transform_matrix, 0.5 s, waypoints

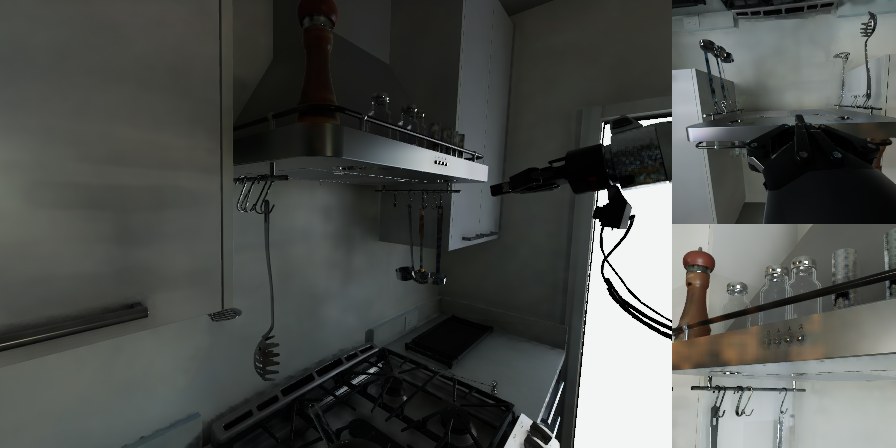R 374 143 714, 94 26 -23, -26 96 7, 0. Camera -4 684 693, 89 -45 -9, -45 -89 2
matrix: -0.242 -0.255 0.936 0.374 0.005 0.964 0.265 0.143 -0.970 0.069 -0.232 0.714; gripper: 0.000

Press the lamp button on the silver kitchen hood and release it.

matrix: -0.001 -0.310 0.951 0.421 -0.003 0.951 0.310 0.170 -1.000 -0.003 -0.002 0.786
